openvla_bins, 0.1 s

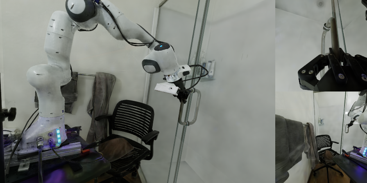R 260 53 774, 45 74 50, -60 -17 78, 20. Camera 545, 11 -98 -15

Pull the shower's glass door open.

126 128 127 128 127 128 0
